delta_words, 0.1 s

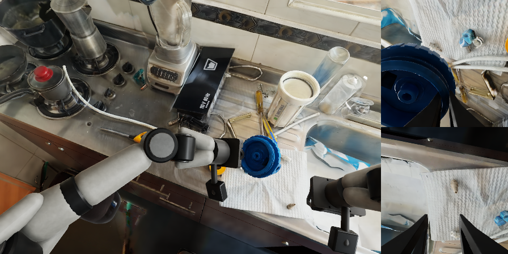R 306 577 102, -1 100 1, -98 -1 20, 35. L 125 556 219, 67 71 21, -74 60 32, 8. Camera 706, -1 88 48, 100 1 0

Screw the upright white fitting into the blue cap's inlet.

R left 8 down 11 away 7 tipright 1 close 1 L left 10 up 6 near 3 tipaway 1 ccw 2 tipright 6 close 8
